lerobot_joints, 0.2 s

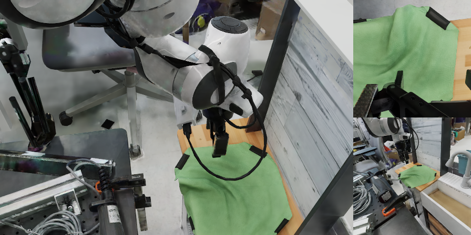R joints 14 46 11 -111 -21 156 42, 531 265 112, 0 0 -100, 2 100 0, 86. Camera 366 -267 814, 9 66 -74, 99 -13 0
{"j1.pos": 13.7, "j2.pos": 46.0, "j3.pos": 10.9, "j4.pos": -111.0, "j5.pos": -21.0, "j6.pos": 155.7, "j7.pos": 41.9, "grip.pos": 98}

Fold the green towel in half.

{"j1.pos": 15.6, "j2.pos": 51.1, "j3.pos": 10.7, "j4.pos": -104.2, "j5.pos": -20.8, "j6.pos": 153.9, "j7.pos": 42.6, "grip.pos": 51}
